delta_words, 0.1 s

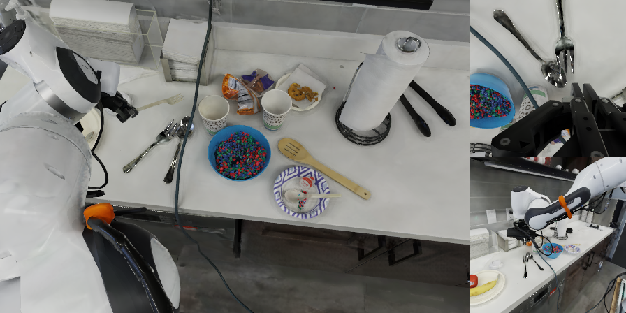R -259 722 489, 29 93 21, -59 0 81, 9. Camera 915, 0 89 45, 100 0 0

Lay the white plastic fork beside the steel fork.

R left 22 down 18 near 13 tipaway 3 ccw 4 tipright 4 close 9
